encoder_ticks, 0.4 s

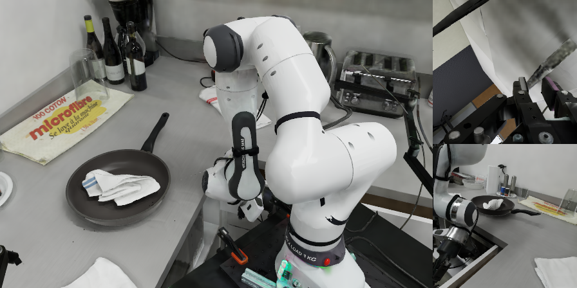R joints -15 57 -1 -130 -75 118 -127, 208 -253 156, -50 -75 -44, 40 -65 64, 24. Camera -261 488 1088, 60 -50 -62, -64 -77 0
1880,2693,2040,569,1199,3396,607,24

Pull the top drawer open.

1894,2629,2057,527,1216,3416,583,33
